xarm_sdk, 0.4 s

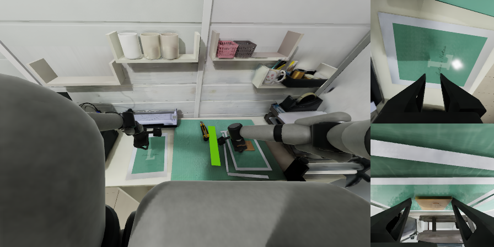R 474 -281 18, 0 -45 -89, 100 0 0, 88. L 432 277 65, 3 -8 -100, -97 -26 0, 32. Base. Camera 64 59 626, 70 -1 -72, 0 -100 1
right.set_servo_cartesian([474.3, -280.6, 17.9, -179.8, 26.5, 90.0])
right.set_gripper_position(827)
left.set_servo_cartesian([431.5, 277.4, 64.9, -179.7, -4.7, -75.2])
left.set_gripper_position(304)
base.move(0.0, 0.0, 0.0)

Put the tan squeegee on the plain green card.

right.set_servo_cartesian([476.6, -278.7, 22.2, -180.2, 26.0, 90.4])
right.set_gripper_position(832)
left.set_servo_cartesian([431.5, 277.4, 64.9, -179.8, -4.6, -75.3])
left.set_gripper_position(301)
